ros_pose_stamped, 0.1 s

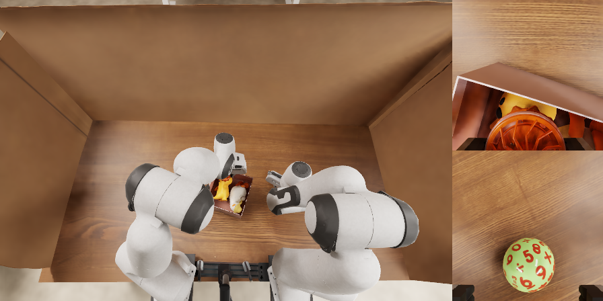R 341 -241 109, 1 0 -100, -48 -88 -1, 77. L 409 39 103, -21 0 -98, 2 -100 0, 51. Camera 25 13 1223, 42 2 -91, 2 -100 -1
right_pose: {position: {x: 0.3408, y: -0.2413, z: 0.1088}, orientation: {x: -0.969, y: 0.249, z: -0.003, w: 0.003}}
right_gripper: {position: 0.0771}
left_pose: {position: {x: 0.4094, y: 0.0386, z: 0.1030}, orientation: {x: -0.994, y: -0.012, z: 0.106, w: 0.001}}
left_gripper: {position: 0.0508}

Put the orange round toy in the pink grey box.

right_pose: {position: {x: 0.3410, y: -0.2413, z: 0.1087}, orientation: {x: -0.969, y: 0.249, z: -0.003, w: 0.002}}
right_gripper: {position: 0.0774}
left_pose: {position: {x: 0.4099, y: 0.0357, z: 0.0940}, orientation: {x: -0.994, y: -0.011, z: 0.107, w: -0.003}}
left_gripper: {position: 0.0095}
